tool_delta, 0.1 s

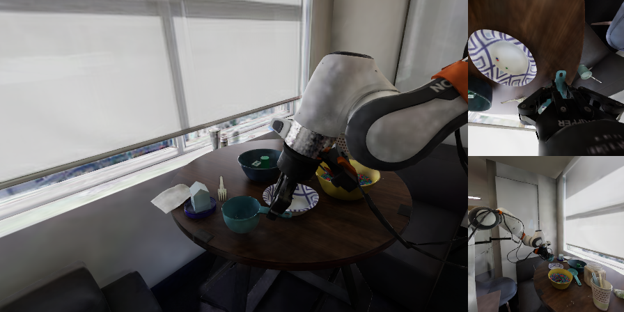R 64 334 452, -37 92 10, -26 0 -96, 20. Camera 406, -3 39 92, 100 7 0

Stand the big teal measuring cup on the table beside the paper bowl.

R502499514500498501480
